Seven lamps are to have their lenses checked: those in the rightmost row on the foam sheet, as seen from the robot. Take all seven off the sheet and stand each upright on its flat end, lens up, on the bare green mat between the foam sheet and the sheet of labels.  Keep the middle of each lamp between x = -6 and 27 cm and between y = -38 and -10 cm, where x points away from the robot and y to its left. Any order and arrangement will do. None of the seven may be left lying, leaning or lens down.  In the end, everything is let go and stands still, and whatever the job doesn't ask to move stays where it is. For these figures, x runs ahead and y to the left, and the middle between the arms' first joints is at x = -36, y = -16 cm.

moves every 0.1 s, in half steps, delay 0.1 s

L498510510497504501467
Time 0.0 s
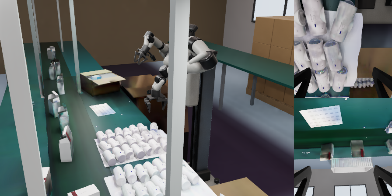C520 R479620762446581479533497406089e546618830 L513673660502600501594498535089e580586626

L497518525497510503467
L495546554492524505481
L490566575486536508500
L488578596486542508500e406556523
L482576596486540510500e398556535
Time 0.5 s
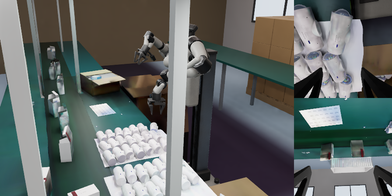C520 R479620762446581479533497406089e546618830 L514686671498600491599504515055e571593628

L480550572490530509500
L479528552495522509500
L488512521496510505500
L500506511
L495498507
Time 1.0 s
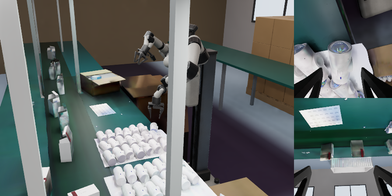C520 R479620762446581479533497406089e546618830 L512694681492599486600508499055e558600633

L496500505
L496500505
L496500505
L496498505
L499500504
hold
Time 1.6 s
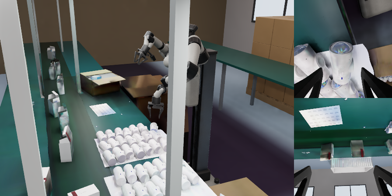C520 R479620762446581479533497406089e546618830 L512694681492599486600508498055e558601633

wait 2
L498508499
L496516499
L498534495
L496546494
L497554497
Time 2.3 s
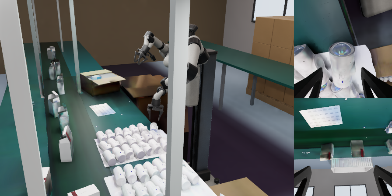C520 R479620762446581479533497406089e546618830 L511700679492598484600508499055e557604634

L494552500
L497542501
L497530503
L497518503
L497510503
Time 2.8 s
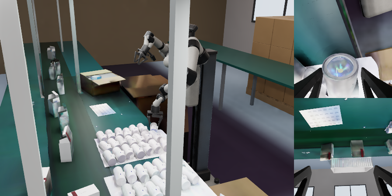C520 R479620762446581479533497406089e546618830 L510709678492598484600508499055e557610635

L497504503
L497502503
L497500503502500501478
L499502504502500501478
L499502502502500501487
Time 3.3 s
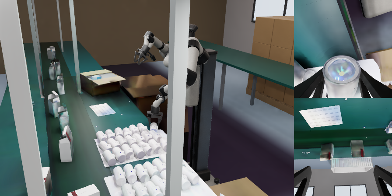C520 R479620762446581479533497406089e546618830 L510710679492598485600508499047e557611635

L499502502502500501487
L502500501501500498487
L504492501
L504484501
L506466502
L504450501
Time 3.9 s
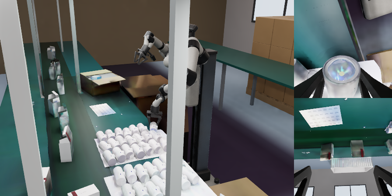C520 R479620762446581479533497406089e546618830 L509707681491599487600509498047e557610635

L506458496
L505470493
L508486495
L507494494
L506496496
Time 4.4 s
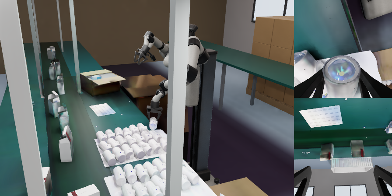C520 R479620762446581479533497406089e546618830 L509701681490599487600509498047e557605634

L506496496
L506496496
L506496496
L505498498
hold
hold
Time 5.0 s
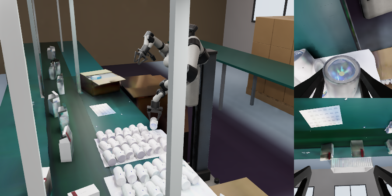C520 R479620762446581479533497406089e546618830 L510701680491599486600509498047e558605633

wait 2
L494492511506498502490
L488484521511498504490
L468464546526494510490
L454448566538490512490
L445434586548488513490
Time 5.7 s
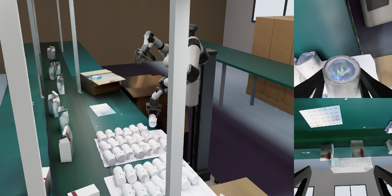C520 R479620762446581479533497406089e546618830 L504693688487599501599513505047e560607632

L446432595553486513490
L433444590554486516490
L424460581556486516490
L404488563558486515490e499574519
L386506556560486516490e490584533
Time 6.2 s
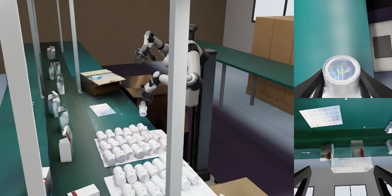C520 R479620762446581479533497406089e546618830 L485680708472585545595518525047e563620634

L373520539558482515490
L371518544560484516490
L372518547561484514490
L369516548563484515490
L373512549560486516490
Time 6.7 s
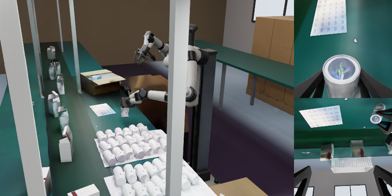C520 R479620762446581479533497406089e546618830 L452686715453549573587512548047e556640649

L379512551558486515490
L404516548546490513490
L426518545534492511490
L456518537521496508490
L476514530511500506490
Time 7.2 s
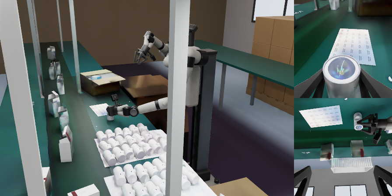C520 R479620762446581479533497406089e546618830 L430694721442518580581500559047e541649673

L489508519
L498508512
L503506510
L502504505
L502504505
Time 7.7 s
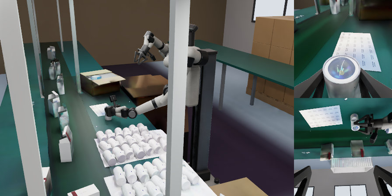C520 R479620762446581479533497406089e546618830 L428694723443516581582501558047e536646678

L502504505
L503504503
L501504503
L501504503
hold
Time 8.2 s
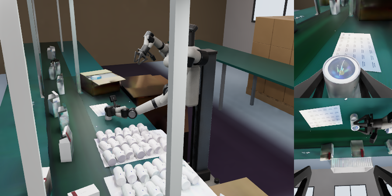C520 R479620762446581479533497406089e546618830 L428694724443515581582501558047e535646678

hold
hold
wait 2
L502502501499500497520
L503502499499500497520
L500498500500500500515
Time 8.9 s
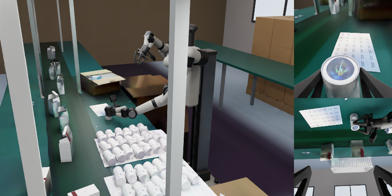C520 R479620762446581479533497406089e546618830 L429695725444516581582501557064e535646679

L495492492
L493492495
L496494499
L496496499
L505492493498500499500
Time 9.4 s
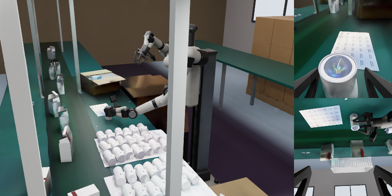C520 R479620762446581479533497406089e546618830 L429695724443516581582500557065e537647676

L509486486496498500500
L522478463488496498500
L536476443483496494500
L558482430470496493500
L569488421460494492500
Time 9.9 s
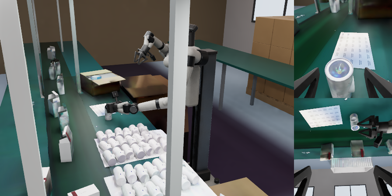C520 R479620762446581479533497406089e546618830 L435687717442526577581506559065e548647663

L588500428449492488496
L593504426439490486500
L602512431435490487494
L603514427432490488500
L603516427433490486500
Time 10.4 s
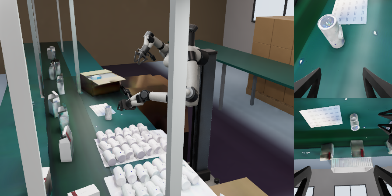C520 R479620762446581479533497406089e546618830 L460688702443566549578526557059e562636641

L600514430433490486500
L598514431432490488500
L596514435434490489500
L585512442441492491500
L572508450449494494500
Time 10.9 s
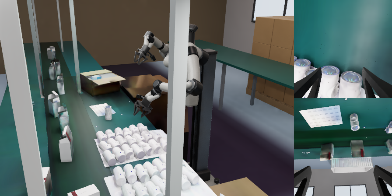C520 R479620762446581479533497406089e546618830 L488694685453588497579544542059e565625635

L544502467465496496500
L522498487479498499500
L502494494489498502500
hold
hold
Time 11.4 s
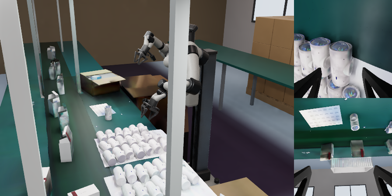C520 R479620762446581479533497406089e546618830 L495695680455587480580549536059e563624636

hold
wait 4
L496506499501500498500
L493514495501502496500
L482528491505502493500
L475540493508502490500
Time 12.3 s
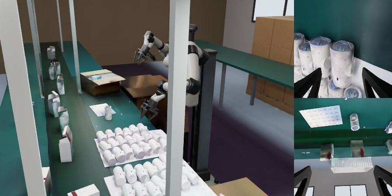C520 R479620762446581479533497406089e546618830 L494698679457588479581548535059e562624636

L473546492506500489500
L472544494505500493500
L479534499506502496500
L485526501
L491516501
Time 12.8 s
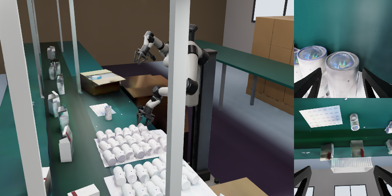C520 R479620762446581479533497406089e546618830 L489707676461590481583543535059e559625638

L492510504
L496504505
L496502505
L498500506502500501475
L498500506502500501475
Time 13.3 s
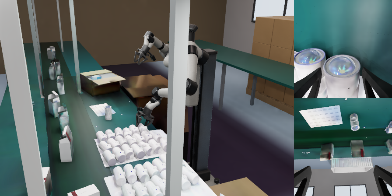C520 R479620762446581479533497406089e546618830 L488709676462590482583543535048e559626638

L499500504502500501487
L499500504503500499487
L499500504502500501487
L500492504
L504484506e495486496
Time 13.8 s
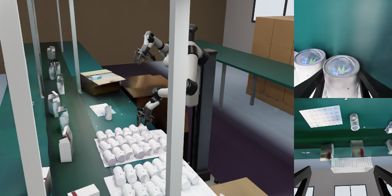C520 R479620762446581479533497406089e546618830 L488709676461590482583543536047e559625638

L511466504e497476490
L510448502
L507454494
L508470490
L509488493
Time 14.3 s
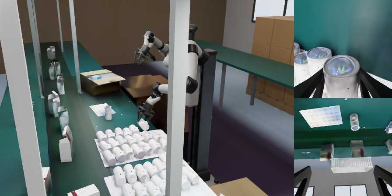C520 R479620762446581479533497406089e546618830 L489701679461591484583542536047e559622637

L505494493
L505496493
L505496493
L505498493
L502498494
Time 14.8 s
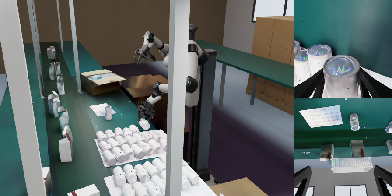C520 R479620762446581479533497406089e546618830 L490700678461591484583542536047e559621636

hold
hold
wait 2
L491494512504500501490
L484488522508500503490
L461474549520500509490
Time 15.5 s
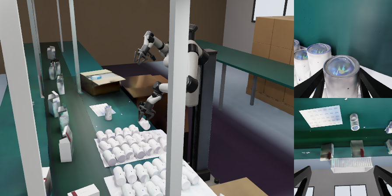C520 R479620762446581479533497406089e546618830 L490700679461591484583542537047e559623636

L441462574531500514490
L433462597544502520490
L435468602554502522490
L443484592561500525490
L446490584564500528490
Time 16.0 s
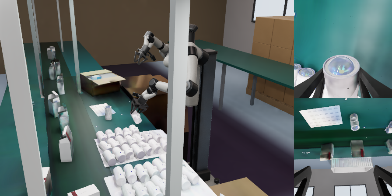C520 R479620762446581479533497406089e546618830 L472690698444581518575540553047e561631640

L452500578567500527490
L455506571567498527490
L453504570569498527490
L452498578571500528490
L450498578567500527490
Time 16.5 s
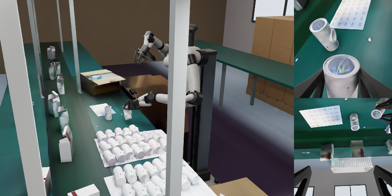C520 R479620762446581479533497406089e546618830 L459689716427541555566521572047e568648650

L450496578565500526490
L456502567554500522490
L463510555542498518490
L476518536524500511490
L485518522511500506490
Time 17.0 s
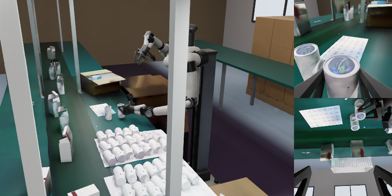C520 R479620762446581479533497406089e546618830 L450694730423505564564501577047e565660670

L490508509505500504490
L496506505
L499502504
hold
hold
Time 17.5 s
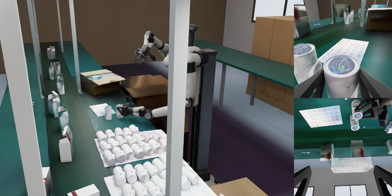C520 R479620762446581479533497406089e546618830 L448694731423502563563501577047e563661674

hold
hold
hold
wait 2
L502502501500502500520
L502502501500502500520
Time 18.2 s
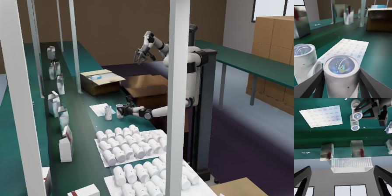C520 R479620762446581479533497406089e546618830 L448694731423502564564501577051e563661674

L500502500500500500515
hold
hold
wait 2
L507494492
L516490487
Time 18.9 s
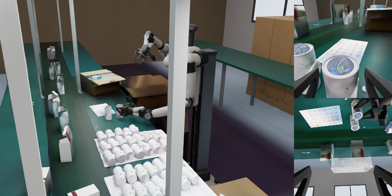C520 R479620762446581479533497406089e546618830 L449694731423501564564501577065e563661673

L531486469491500495500
L544490455483502489500
L549496435464504482500
L547504419450504475500
L541502413440504472500
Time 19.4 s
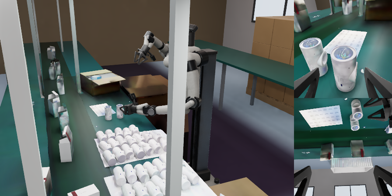C520 R479620762446581479533497406089e546618830 L458691719426523563566510574065e570654657

L539506412434504470500
L538506414433506469496
L534502412433506469500
L534500412432506471500
L535498415432506471500
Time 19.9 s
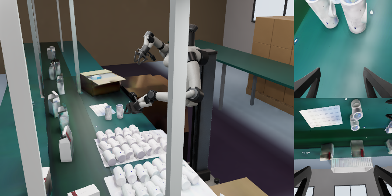C520 R479620762446581479533497406089e546618830 L468694698443574536575529559062e566634639

L535498415433506469500
L531494416434506470500
L521490425441504474495
L519492432448504479495
L512492455465504485500
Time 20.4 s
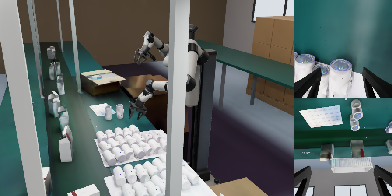C520 R479620762446581479533497406089e546618830 L478695677467594491586534537057e554618637

L506492472478502490500
L501494485489500496500
L504498495
L505500498
L505500498
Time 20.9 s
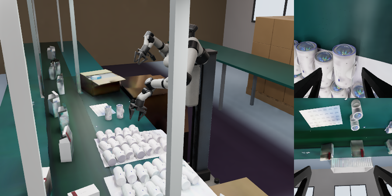C520 R479620762446581479533497406089e546618830 L478694674470594482588534533057e550613638

L505500498
L505500498
hold
hold
hold
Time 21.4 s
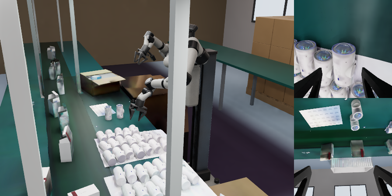C520 R479620762446581479533497406089e546618830 L479694674471594481588534533057e549613639

hold
L498508499498500499500
L496516499496498499500
L491534495492498497500
L488546493492498497500
L491554497495500496500
L490552498496500499500
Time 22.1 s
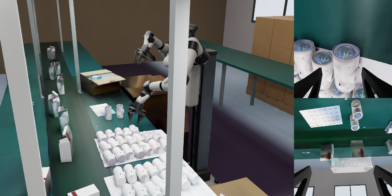C520 R479620762446581479533497406089e546618830 L476702671473593475588535533057e546616642

L487540500
L490532503
L491518501
L491510501
L490502503
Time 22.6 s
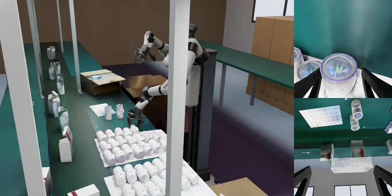C520 R479620762446581479533497406089e546618830 L476709670474593474588533532057e545620644

L490500503
L492500504501500503477
L492500504501500503477
L497502503502500501487
L497502503502500501487
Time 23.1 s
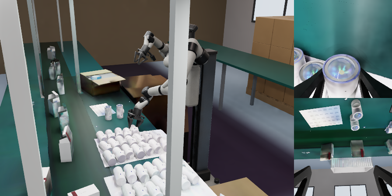C520 R479620762446581479533497406089e546618830 L475709670474593474588534532047e545620644

L497500503502500501487
L499492504
L500484504
L505466504
L509450505
L507454492
L509470493
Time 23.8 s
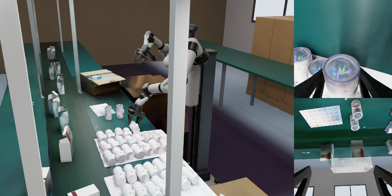C520 R479620762446581479533497406089e546618830 L475702673472593476588535532047e545618643

L510488495
L508494496
L507498494
L506498496
L506498496
L506498496
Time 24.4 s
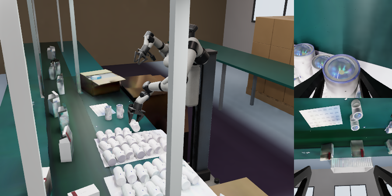C520 R479620762446581479533497406089e546618830 L476701673472593475588535532047e545616642

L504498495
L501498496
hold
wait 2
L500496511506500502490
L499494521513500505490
